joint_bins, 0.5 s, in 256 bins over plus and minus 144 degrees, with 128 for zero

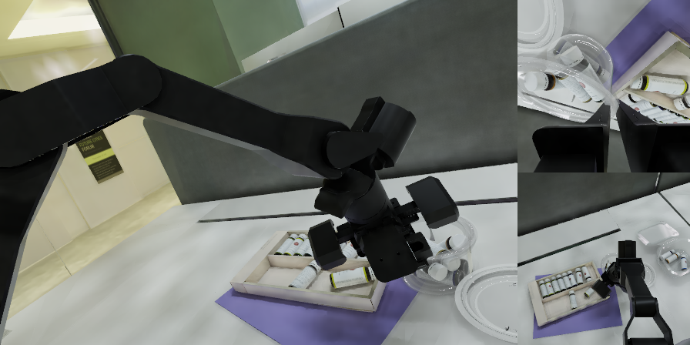R joints -26 128 88 -22 -19 133, 494 -175 73, 55 10 -83, -40 91 -15, 4. Camera 74 -336 359, 75 61 -25, 51 -78 -37

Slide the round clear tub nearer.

125 120 115 132 127 125 0
